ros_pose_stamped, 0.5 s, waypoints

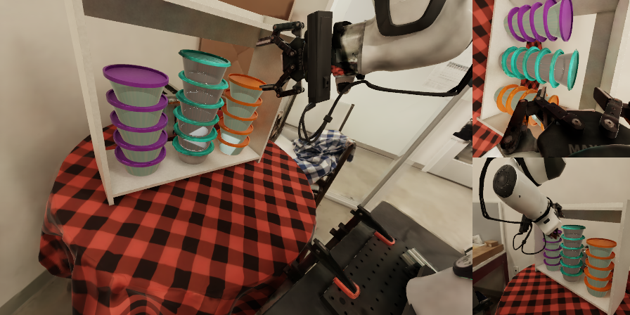R 542 39 414, 87 27 -41, 39 15 91, 88. Camera 178 415 494, 57 -61 -56, -59 -77 24
pose: {position: {x: 0.5419, y: 0.0394, z: 0.4143}, orientation: {x: 0.490, y: 0.683, z: 0.432, w: 0.327}}
gripper: {position: 0.0875}

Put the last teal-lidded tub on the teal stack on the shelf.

pose: {position: {x: 0.5306, y: 0.0352, z: 0.4185}, orientation: {x: 0.490, y: 0.679, z: 0.437, w: 0.329}}
gripper: {position: 0.0877}
